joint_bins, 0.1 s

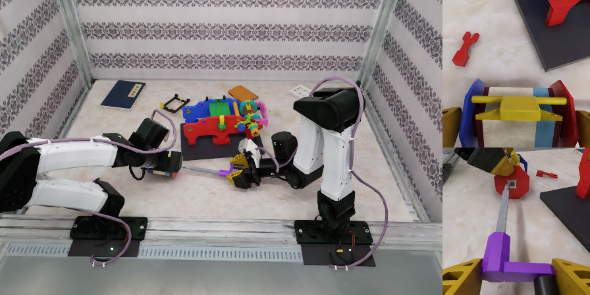R joints 37 104 11 70 -42 -14, 186 -30 44, 16 94 -30, 98 -18 -3, 53. L joints -44 49 19 -20 -20 -24, 210 185 63, 67 -15 -73, -21 -98 2, 87. Camera -534 -14 820, 73 2 -69, 2 -100 0

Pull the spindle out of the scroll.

128 128 128 128 127 128 32 128 128 128 128 128 128 237
